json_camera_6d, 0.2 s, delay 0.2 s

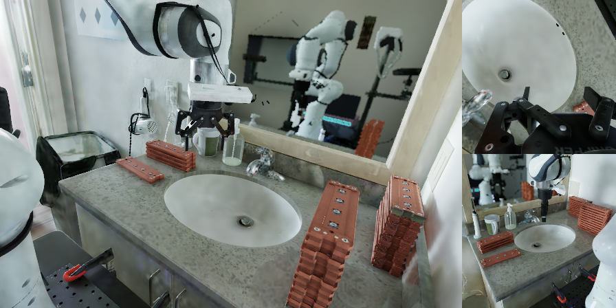R -71 -10 638, -10 93 37, -95 2 -31, 88. Camera 401, 11 -92 -38
{"arm": {"position": [-0.071, -0.010, 0.638], "rotation": [0.291, 0.379, -0.878, -0.951, 0.020, -0.307], "gripper": 0.088}}

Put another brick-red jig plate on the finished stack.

{"arm": {"position": [-0.186, 0.002, 0.723], "rotation": [0.667, 0.346, -0.659, -0.738, 0.187, -0.649], "gripper": 0.088}}
